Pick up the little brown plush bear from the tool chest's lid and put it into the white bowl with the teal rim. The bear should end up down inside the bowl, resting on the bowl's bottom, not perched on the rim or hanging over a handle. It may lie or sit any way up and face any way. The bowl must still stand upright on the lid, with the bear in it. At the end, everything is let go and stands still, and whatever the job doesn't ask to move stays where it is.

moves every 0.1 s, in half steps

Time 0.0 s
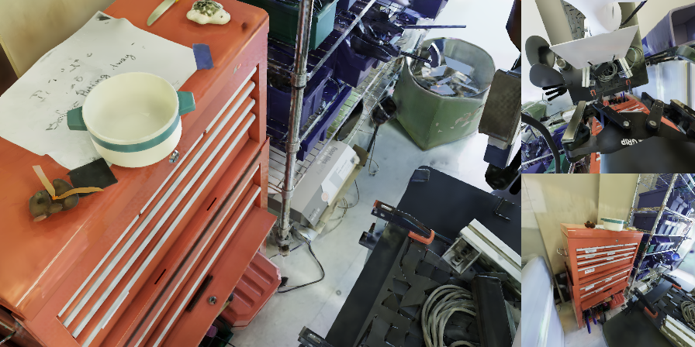C553 R564606335505596473430484431083e647532271

R470498500502496501500
R439498500504492502500
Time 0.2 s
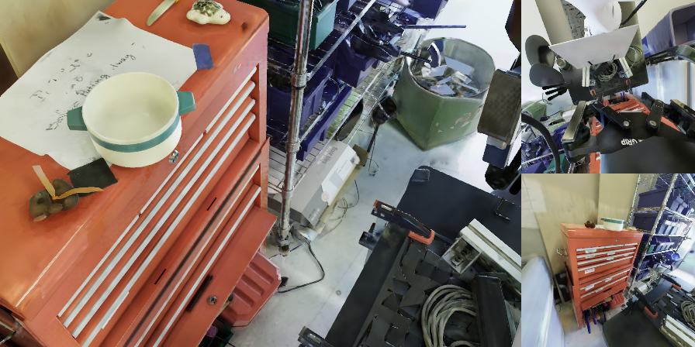C553 R563606335504597474430484430083e647532271

R426498500504490502500
R408496500504490502500
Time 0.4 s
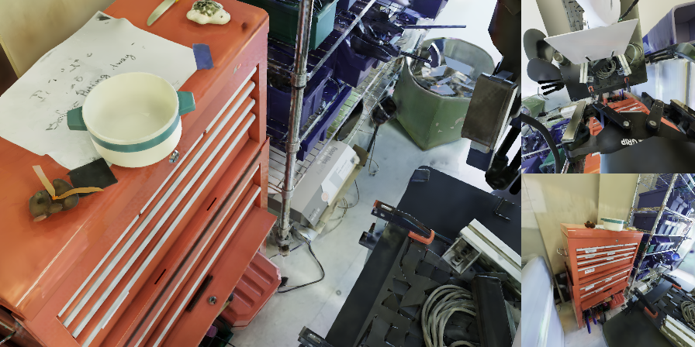C553 R558606335503597476433485428083e646531273

R400494502504490502500
R393492503504490502500
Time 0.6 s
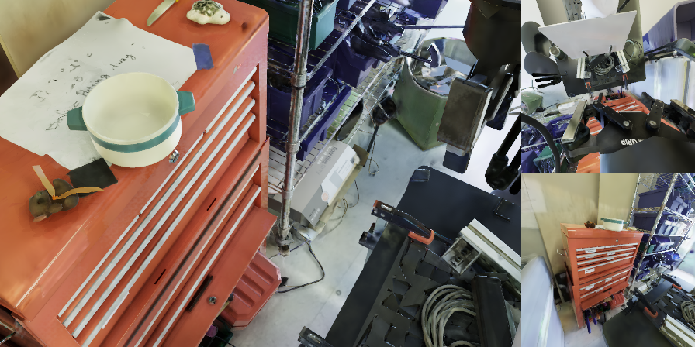C553 R552606335503598478435485425083e643529276

R415492503501494498500
R412492504501494498500
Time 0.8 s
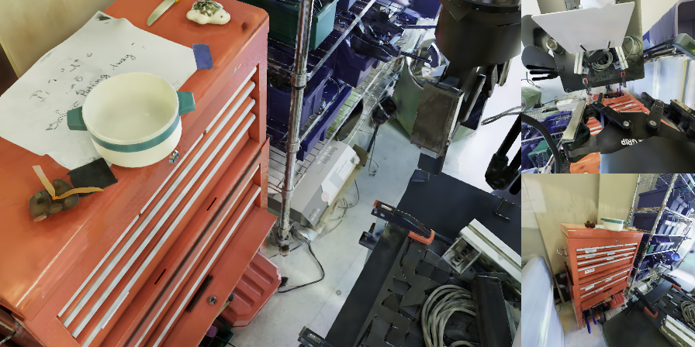C553 R546606334503598479438486423083e640526278

R405492505503494499500
R394490504504492502500
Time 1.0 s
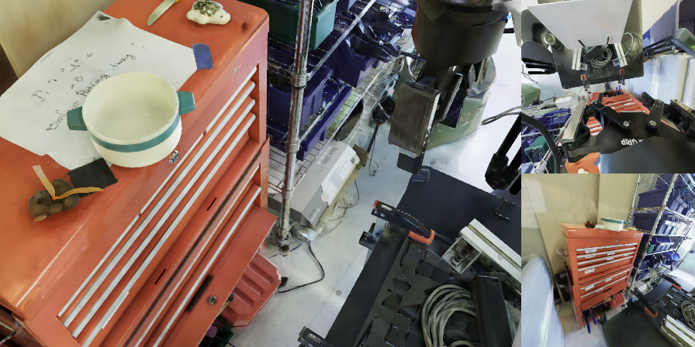C553 R540606335503598481439486422083e637525281

R413492502503494499500
R411494501501494498500
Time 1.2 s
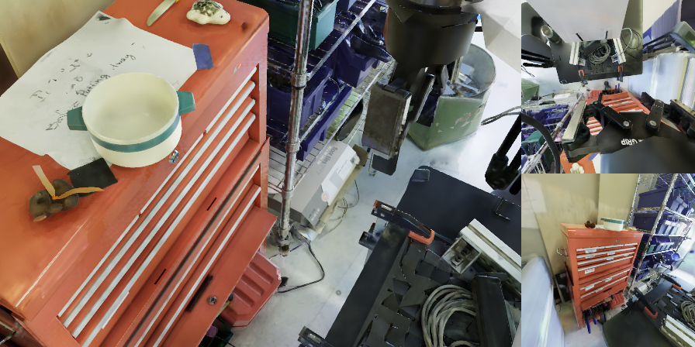C553 R534605335503598482442487420083e633523283

R404494502502494501500
R393494503502492501500
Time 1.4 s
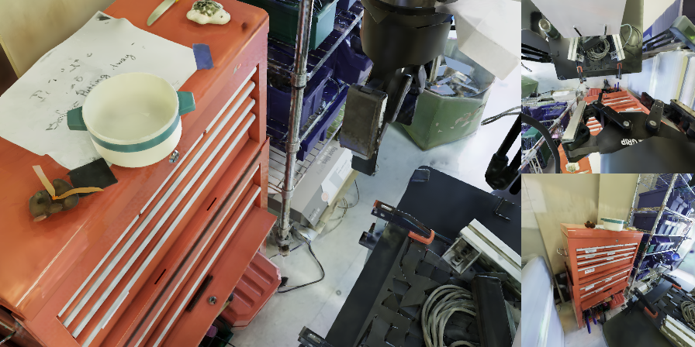C553 R529605335503599484444488418083e629521286

R411496501502494501500
R409496502502494501500
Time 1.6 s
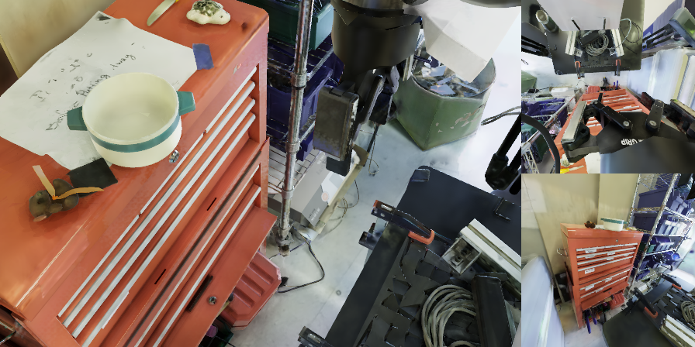C553 R523605335502599485446488417083e625520288

R402498501502494501500
R392496500504492502500
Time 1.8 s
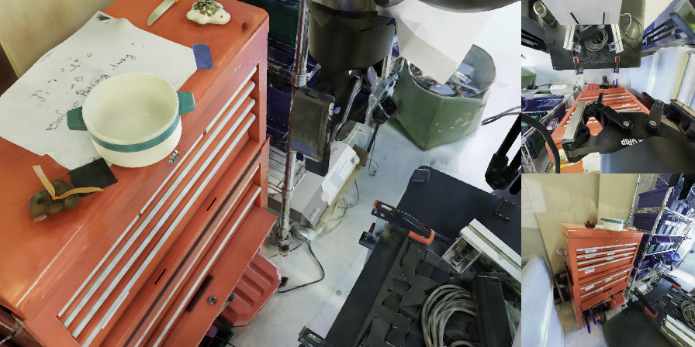C553 R517605335502599486448489415083e621519290

R411496499502494501500
R408498500502494501500
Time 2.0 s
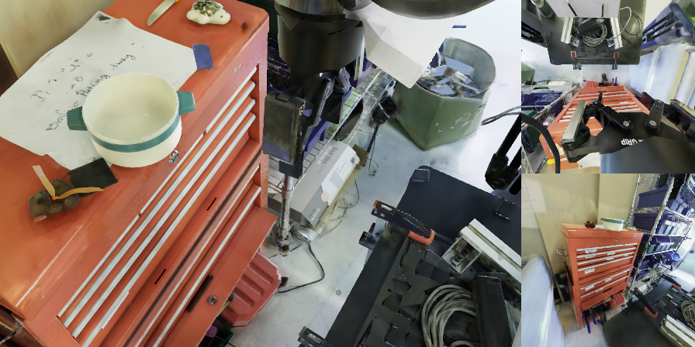C553 R511605335502599487451490414083e617519292

R403500504502494501500
R393500503504492502500
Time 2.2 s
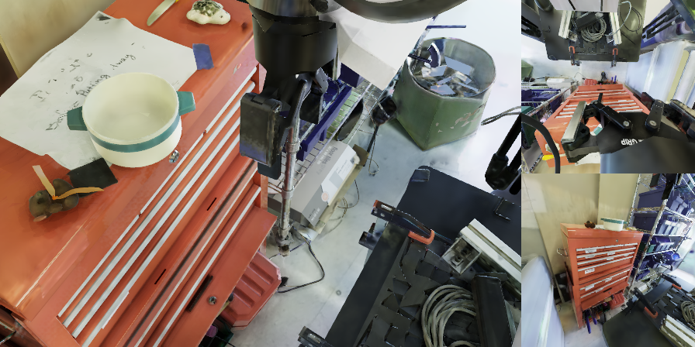C553 R505605334501599488452490413083e613518294

R411500503503494499500
R408502504504492500500
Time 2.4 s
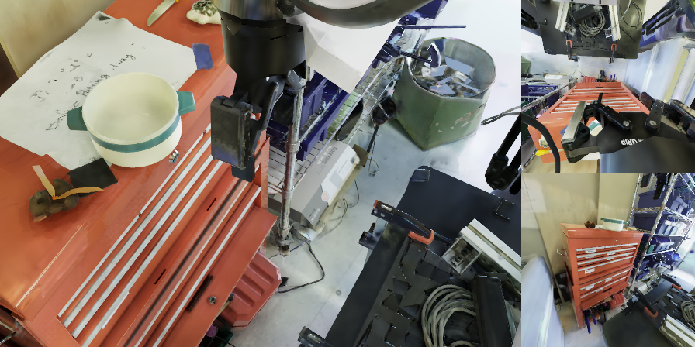C553 R499606334500599488455490411083e608518296

R402502506504492500500
R394502508506490501500
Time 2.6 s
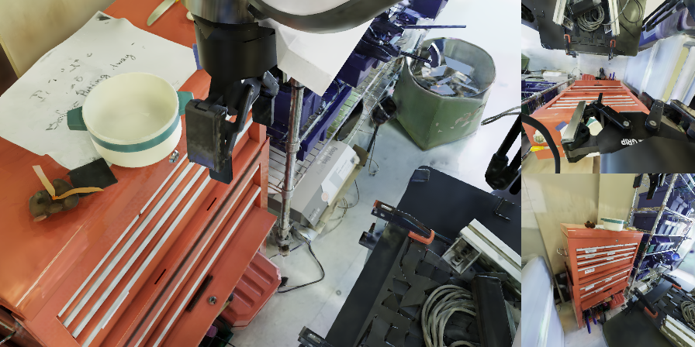C553 R493606334500599489457490410083e604518298

R412500509506492501500
R410504509506492501500
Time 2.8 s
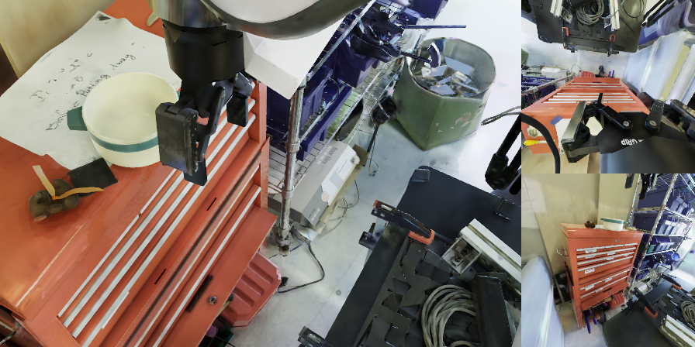C553 R488606334499600490459491409083e599519300

R404504511506492501500
R393504510508490502500
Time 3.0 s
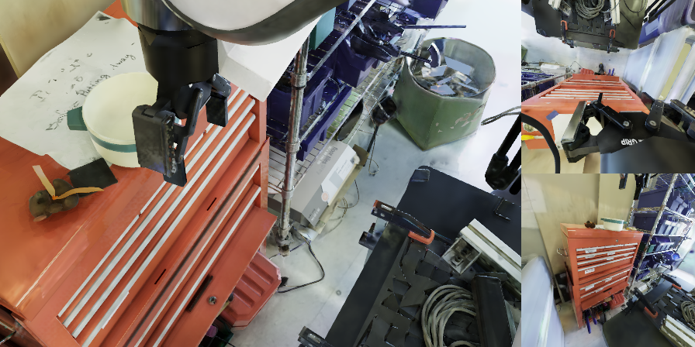C553 R482606334499600492462492408083e595520301

R412504509507492499500
R408506509507492499500
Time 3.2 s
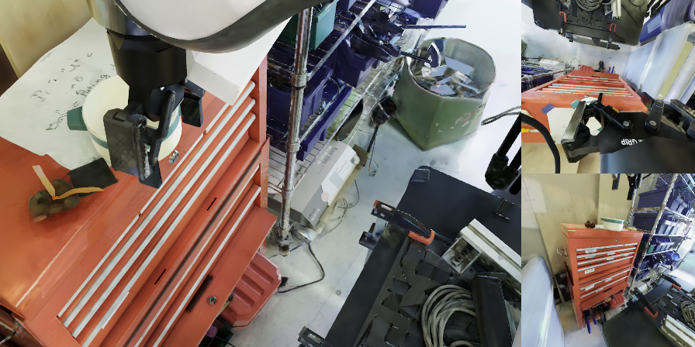C553 R476607334498600493464493407083e590521303

R401508508506492501500
R391508507508492502500
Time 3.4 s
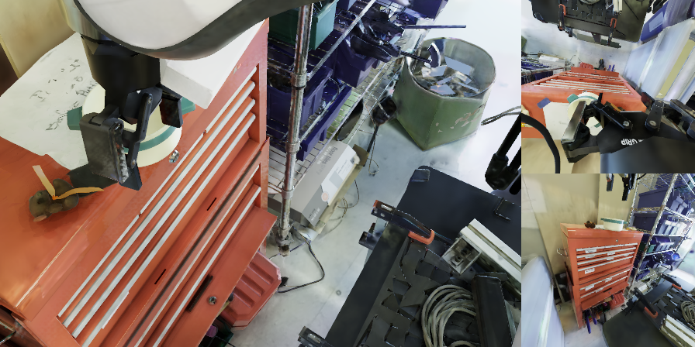C553 R471608334498600494467494406083e586522304

R410506508506494501500
R406510508506494501500
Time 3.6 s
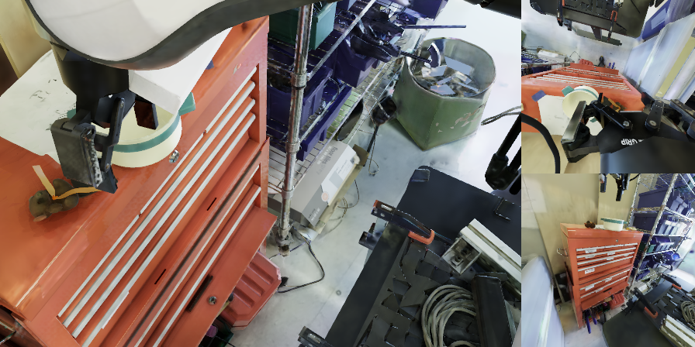C553 R465608334498600495469495405083e581524306

R403510509508492502500
R401510509508492502500
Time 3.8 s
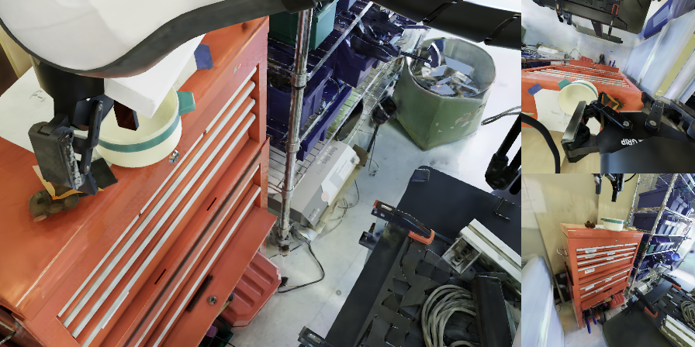C553 R459609334497600497471496404083e576526307

R409510507506494501500
R418510507505494503500
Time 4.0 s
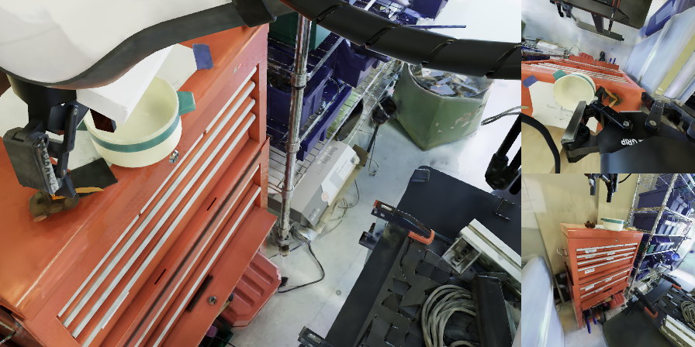C553 R453610334496600498474497404083e572528308

R431510507504496500500
R440506507504496500500
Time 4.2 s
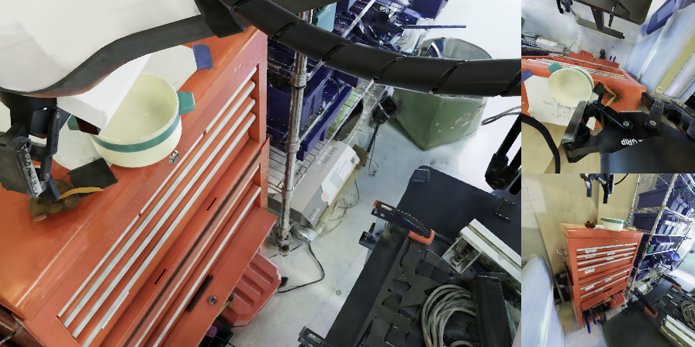C553 R449611334496600499475498403083e569530309

R447504506
R457502505504496500500
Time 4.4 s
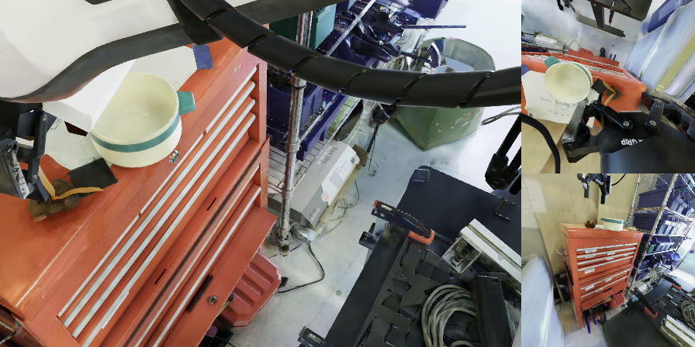C553 R446612334495600499476498403083e566532310

R463500506
R468500506
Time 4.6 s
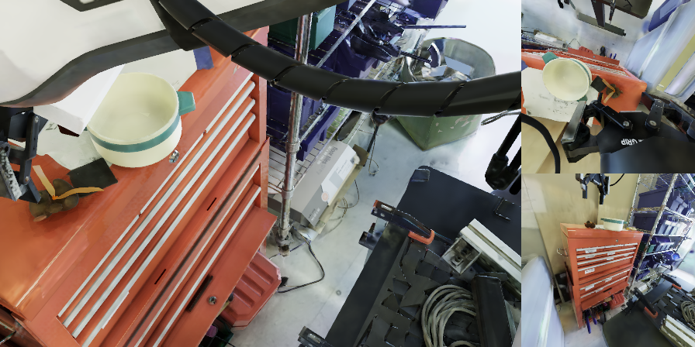C553 R444612334495600500476498403083e565533310

R469500504
R469502504503498499500
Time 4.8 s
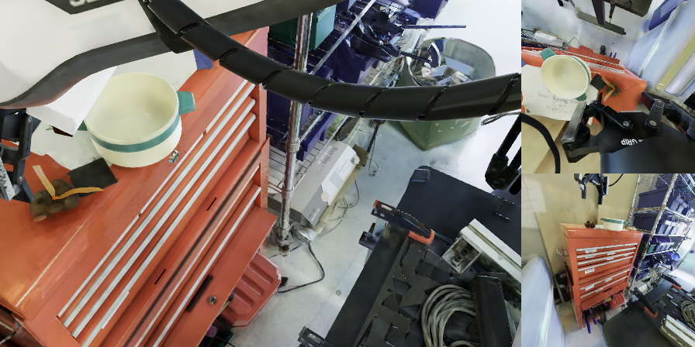C553 R443612334494600500477498403083e564533310

R476500503
R482500504
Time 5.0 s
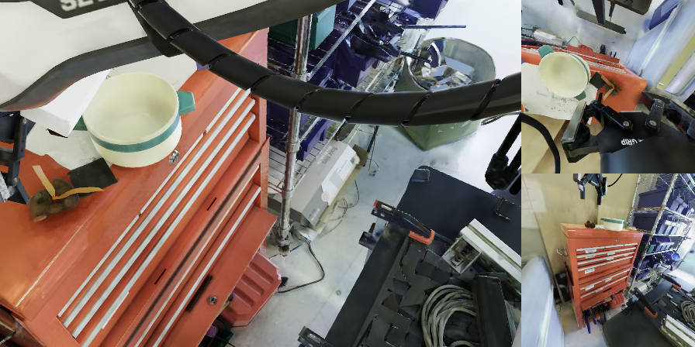C553 R441613334494600500477498403083e563534310

R487498504
R489496503
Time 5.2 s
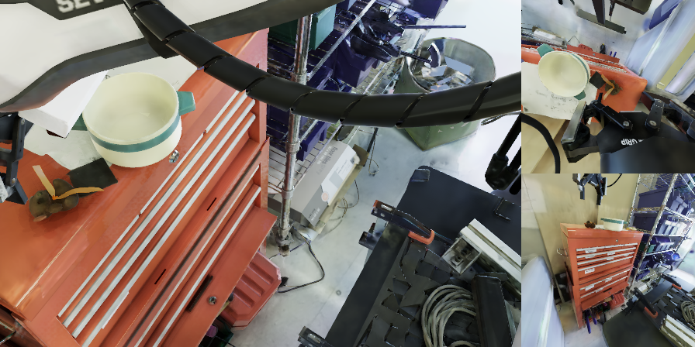C553 R441613334494600500477498403083e562534311

R491496504
R492496503
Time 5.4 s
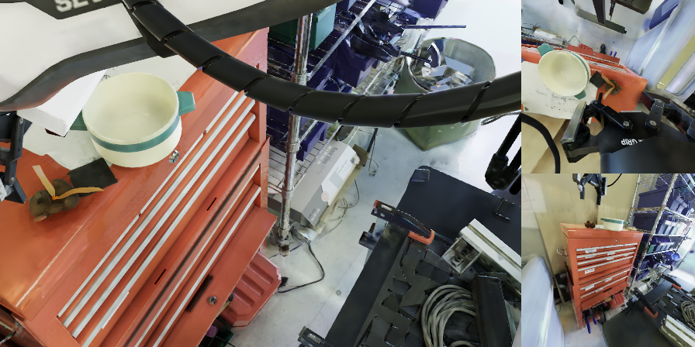C553 R441613335494600500477499403083e562535311

R492498503
R495500502
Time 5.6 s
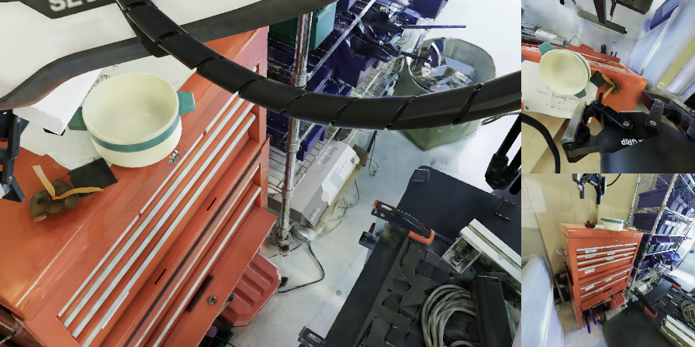C553 R440612335494600501478499403083e561535311

hold
hold
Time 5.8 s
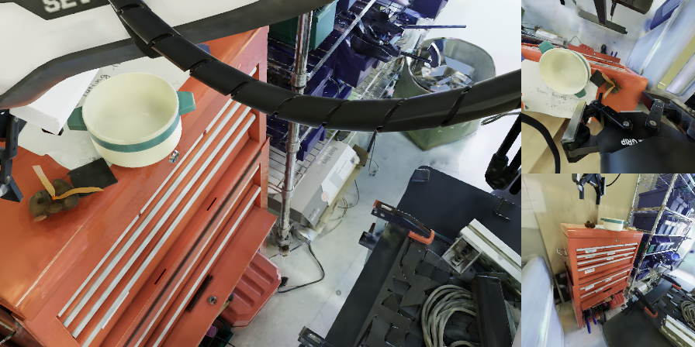C553 R440613335495600501478500403083e561536311

hold
hold
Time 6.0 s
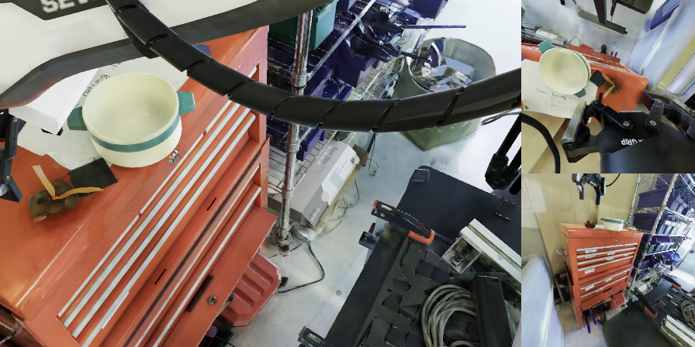C553 R440613335495600501478500403083e560536311

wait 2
R498520504501494498500
R494540511500488496500
R493566514499482493500
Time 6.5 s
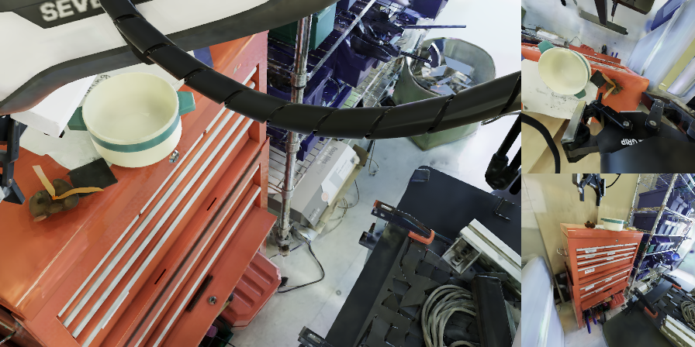C553 R440615335496600501479500402083e559537311

R489580517499478493500
R487566516498480495500
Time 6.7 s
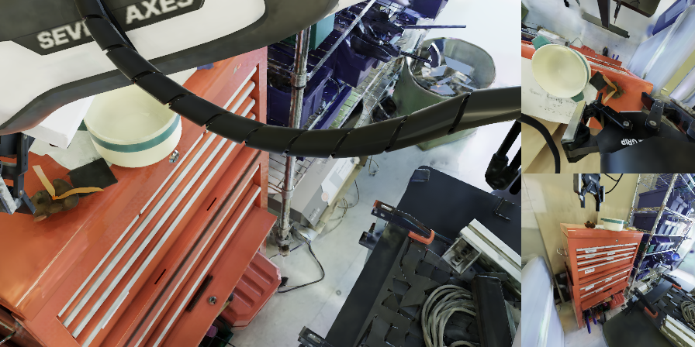C553 R440621336500600501483501401083e557539312

R486558513499482497500
R485548512499484502500
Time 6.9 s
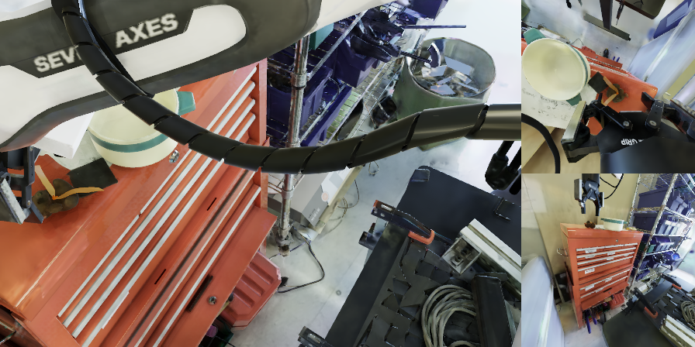C553 R440626336502600501486501401083e555541313

R486542511499486502500
R488538510498488504500
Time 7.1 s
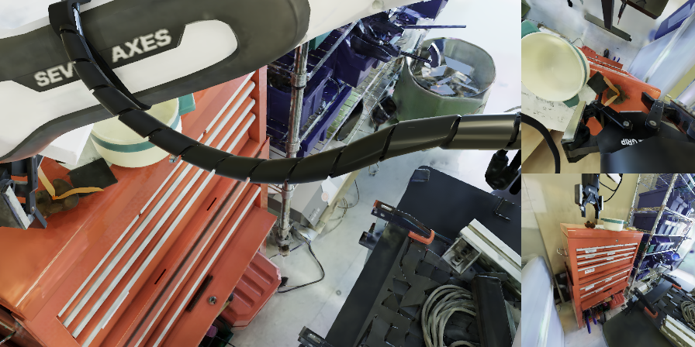C553 R439629337502600501488501401083e554542313

R489532508498490504500
R491528509500492504500
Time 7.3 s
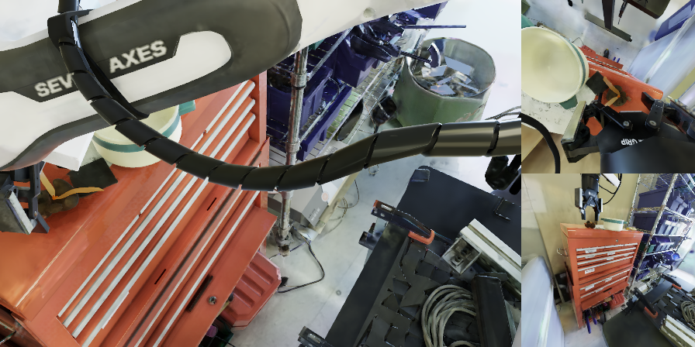C553 R439631337503600501488501401083e553543313

R491524509500492504500
R494522508500494504500
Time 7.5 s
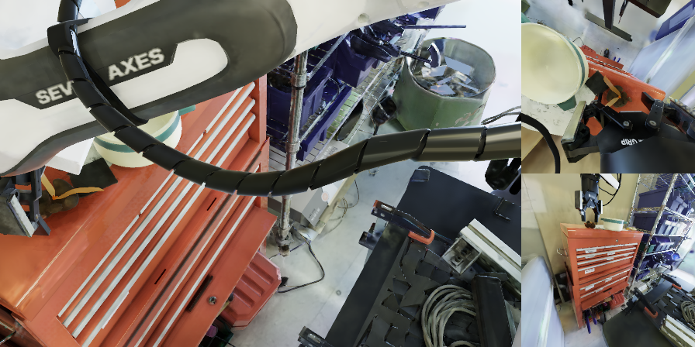C553 R439633337503600501489501401083e553543314

R495522506500494504500
R496524507500494504500
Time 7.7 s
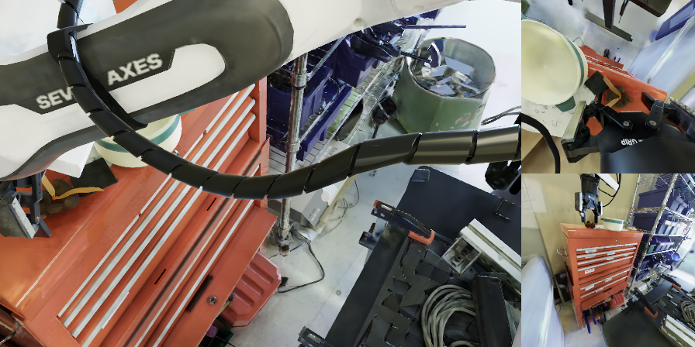C553 R439634337503600501489501401083e552544314

R497520505499494506500
R497514505500494504500
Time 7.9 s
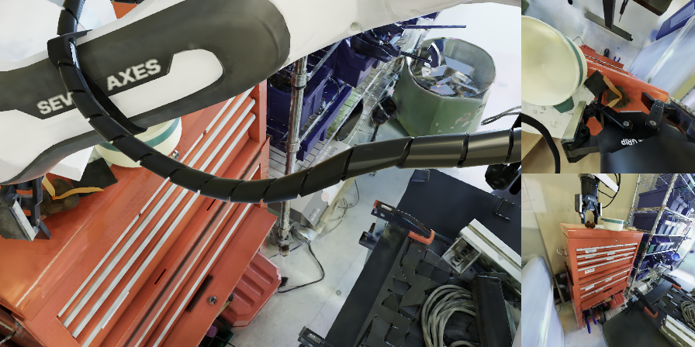C553 R438635337502600501489501401083e552544314

R500510504500494504500
R502506505500494504500
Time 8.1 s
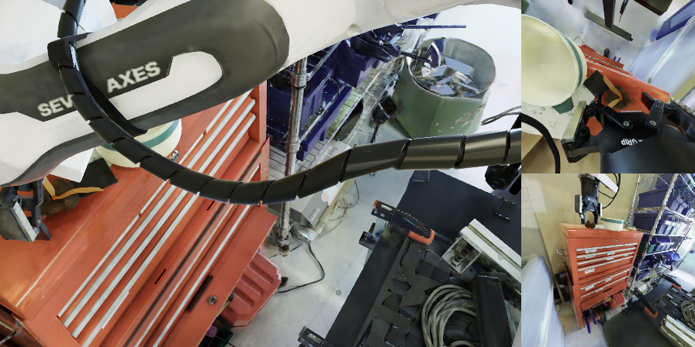C553 R438636337502600501489501401083e552544314

R500504504500494504500
R500504504500494504500
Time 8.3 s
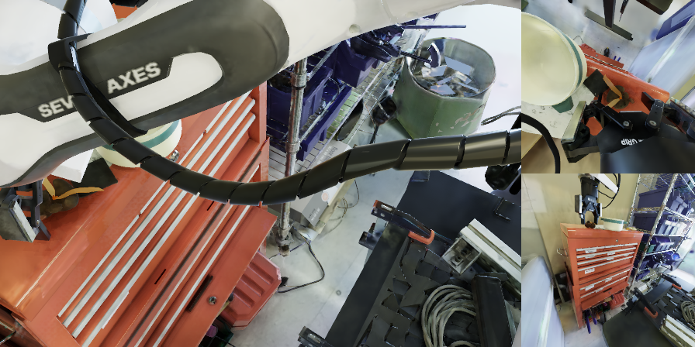C553 R438636337502600501490501401083e552544314

R503504506498494504500
R506502505
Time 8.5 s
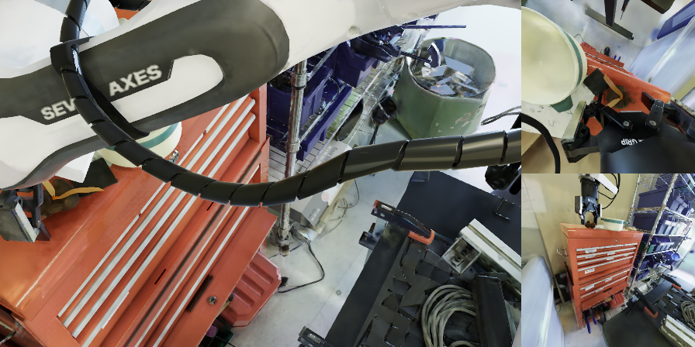C553 R437637338501600501491501400083e552544314

R507500504
R505496498
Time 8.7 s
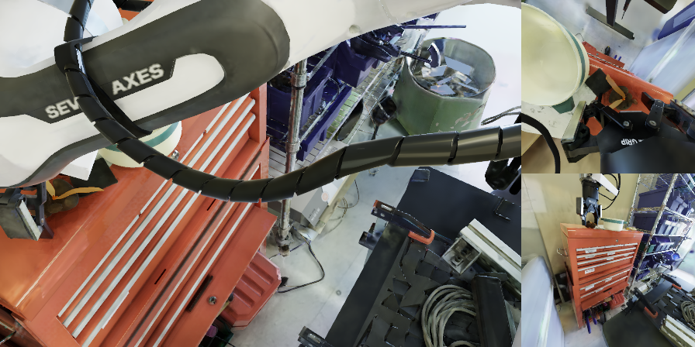C553 R438637339501600501492501400083e552544314

R505492494
R504492493
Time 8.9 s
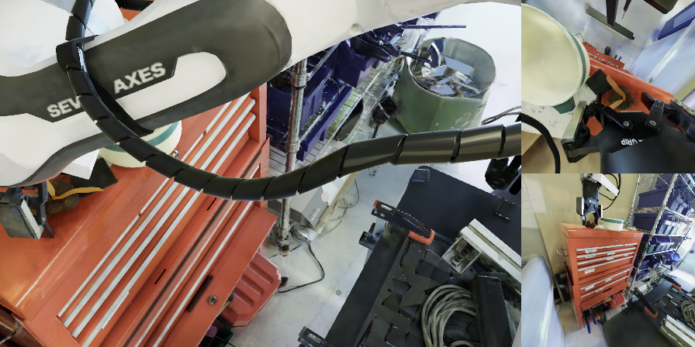C553 R438637338501600501492501400083e552544314

R504494493
R501498494
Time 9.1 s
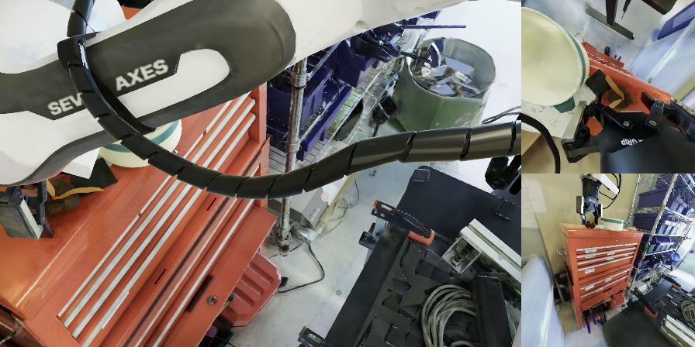C553 R438636338500600501492501400083e553543314

hold
hold
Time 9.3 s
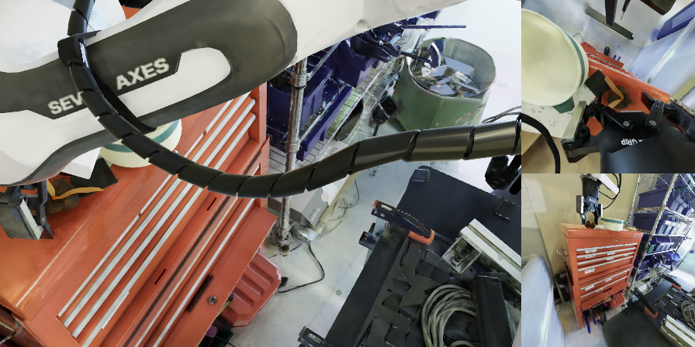C553 R438636338500600500492500400083e553543314

hold
hold
hold
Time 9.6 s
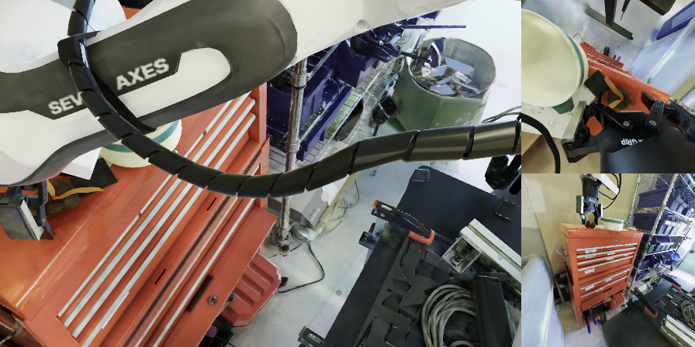C553 R438636338500600500492500400083e553543314

R499500502500500500460
R499500502500500500460
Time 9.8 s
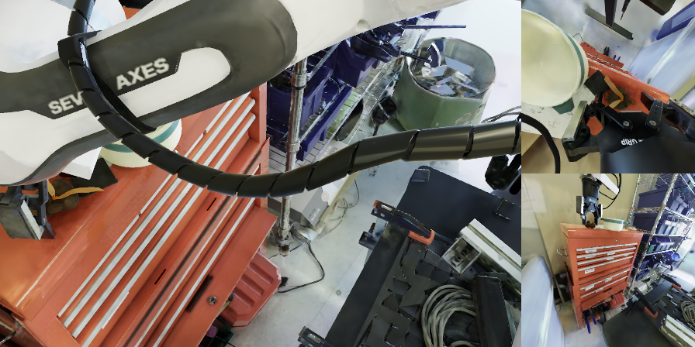C553 R438636338500600500492500400076e553543314

R497500501500500500460
R497500501500500500460
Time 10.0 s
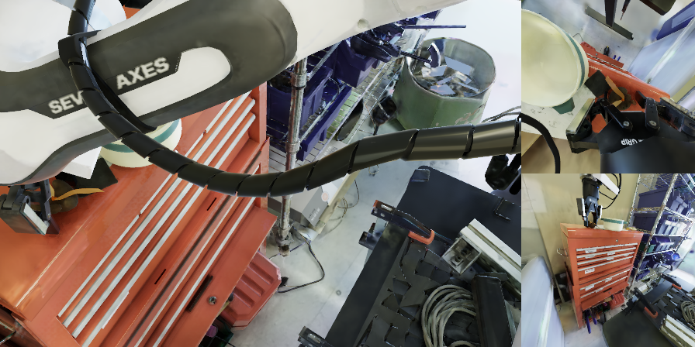C553 R439636338500600500492500400057e553543314

R497500501500500500460
R497500501500500500460
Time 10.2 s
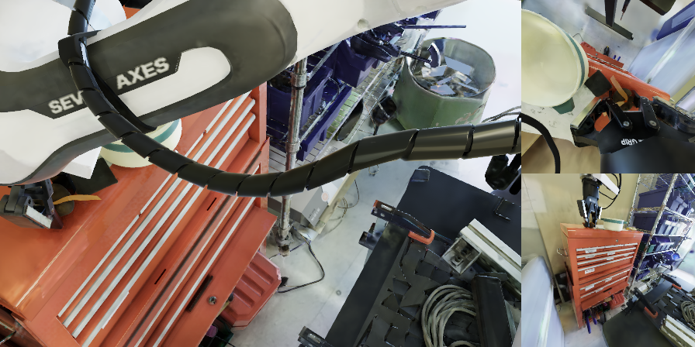C553 R439636338500600500492500400041e553543314

R497500501500500500460
R497500501500500500461
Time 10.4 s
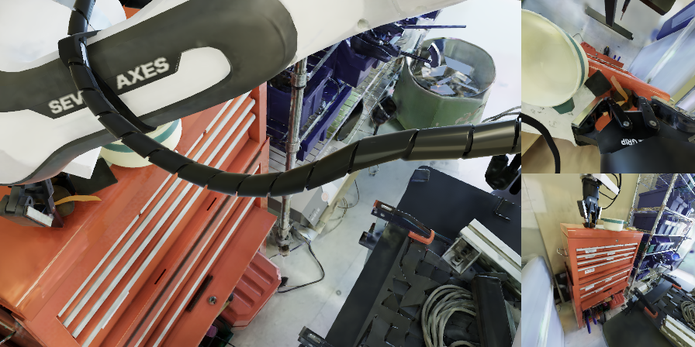C553 R439636338500600500492500400039e553543314

R497500501500500500461
R497500501500500500461
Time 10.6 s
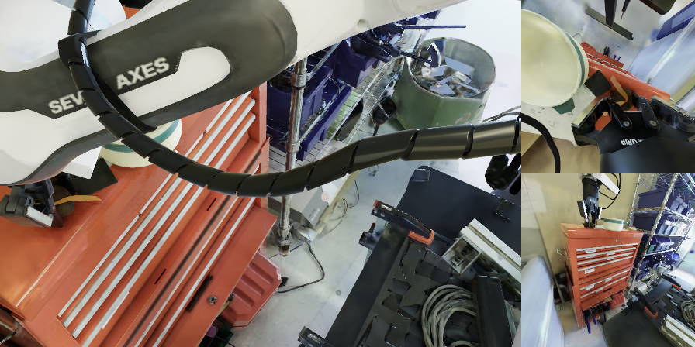C553 R438636338500600500492500400039e553543314

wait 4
R497476501
R497454501
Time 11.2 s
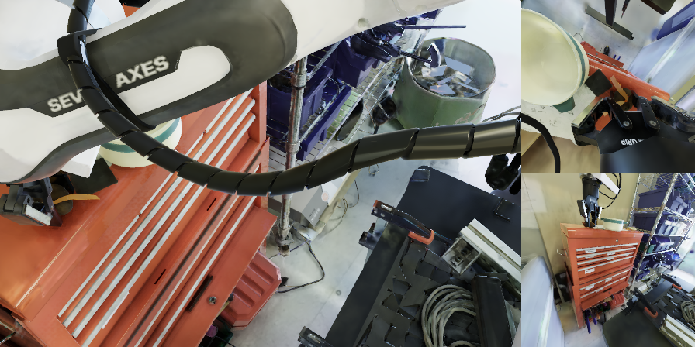C553 R438635338500600500492500400039e553543314

R504416505
R513388509
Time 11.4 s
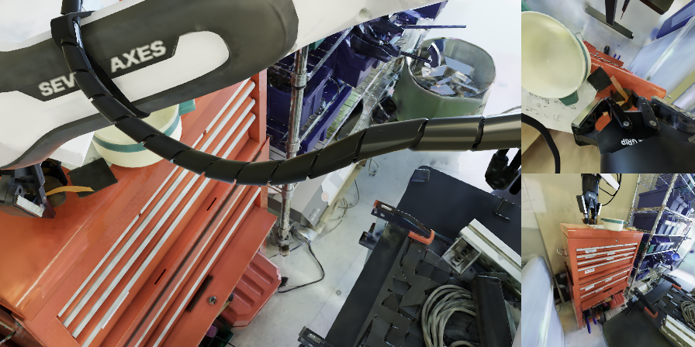C553 R437630338499600500492500400039e554543314

R533378533
R548382554
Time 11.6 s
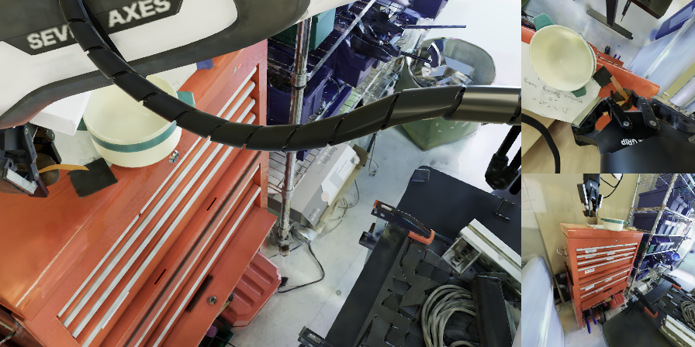C553 R438621341499600501492500400039e555541314

R560416571
R565448579
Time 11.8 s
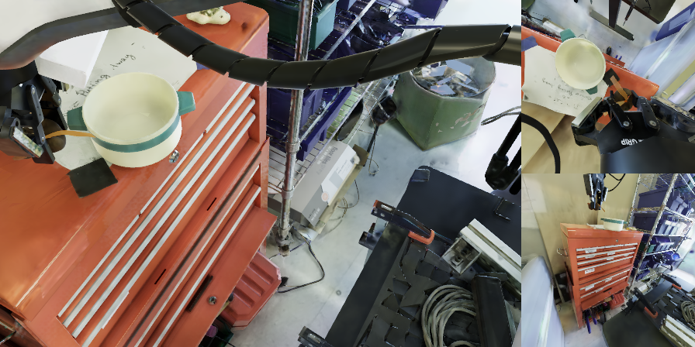C553 R442613347499600500492500400039e558539315

R565474574
R565494570
